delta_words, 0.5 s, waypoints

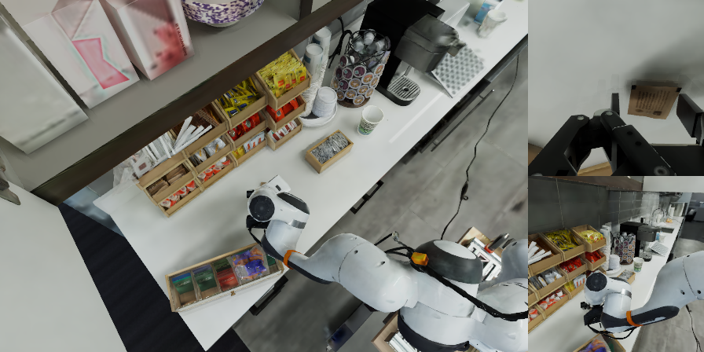R 13 1013 427, 6 87 50, -100 2 8, 57. Camera 1037, 0 90 44, 100 0 0

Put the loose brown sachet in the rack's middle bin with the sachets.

R left 5 down 11 tipleft 1 open 1
